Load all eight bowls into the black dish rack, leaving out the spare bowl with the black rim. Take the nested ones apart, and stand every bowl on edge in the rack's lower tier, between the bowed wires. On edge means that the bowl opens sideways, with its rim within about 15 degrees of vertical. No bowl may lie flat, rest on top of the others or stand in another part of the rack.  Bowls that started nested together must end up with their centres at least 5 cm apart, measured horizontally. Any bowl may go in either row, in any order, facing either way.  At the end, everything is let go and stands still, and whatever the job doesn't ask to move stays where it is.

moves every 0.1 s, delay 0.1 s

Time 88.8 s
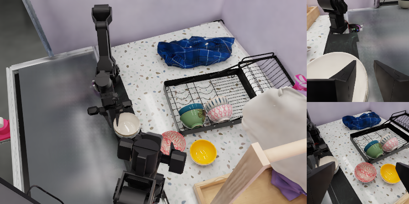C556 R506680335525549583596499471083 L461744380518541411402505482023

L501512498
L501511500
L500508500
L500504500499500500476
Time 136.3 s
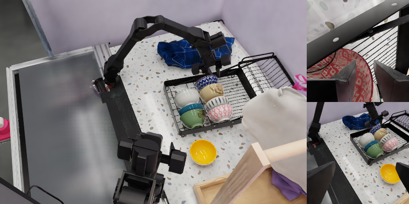C556 R506680335525549583596499471083 L581748449548582469584447489023

L499479507
L499473503
L499462501500500498500
L499455500500500497500
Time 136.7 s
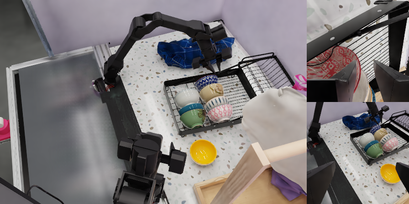C556 R506680335525549583596499471083 L581739452548582469584446489023

L498452499500500496500
L498451501500500496500
L498453501
L498453500500500498500
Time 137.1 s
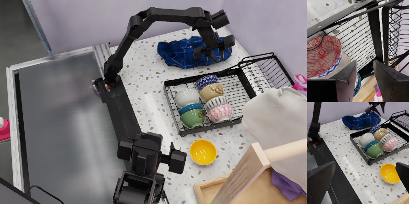C556 R506680335525549583596499471083 L581720451552579469581442489023

L499472499
L500491500
L501502500
hold
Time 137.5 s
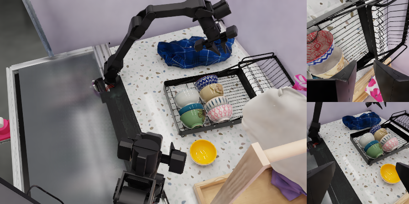C556 R506680335525549583596499471083 L581710451554578469580441489023

hold
hold
L500501498501501499500
L503505491503505497500
L507509480507510495500
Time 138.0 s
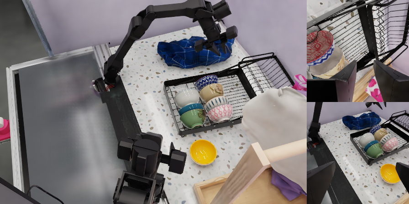C556 R506680335525549583596499471083 L581711451554578469580441488023

L509511468510515492500
L510514458513519490500
L509517449516522488500
L507519442518525485500
